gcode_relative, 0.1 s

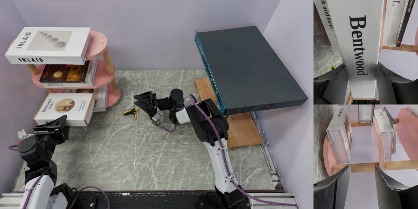R 418 54 138, -15 99 5, 7 -4 100, 39. L 295 347 168, 98 10 -18, 18 -1 98, 41. Camera -89 -44 844, 57 1 -82, 0 -100 -1

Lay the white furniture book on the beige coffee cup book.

T1 G91 G1 X0.0 Y0.0 Z0.0 A0.0 B0.0 C0.0 S39.9
T2 G91 G1 X6.1 Y-1.6 Z-3.0 A-0.2 B0.2 C-0.1 S30.7
